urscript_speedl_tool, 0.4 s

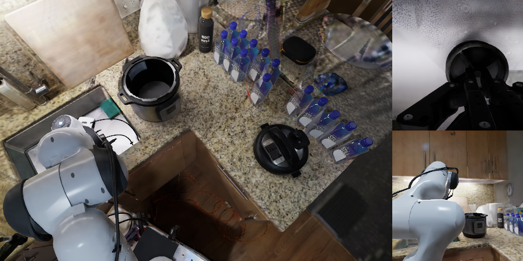R -480 1017 336, -4 100 8, -79 2 -62, 12. Camera 1068, 0 92 39, 100 0 0

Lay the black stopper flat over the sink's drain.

speedl(in_tool([-0.185, 0.074, -0.004, 0.00, 0.02, -0.01]), a=5)
rq_move(255)
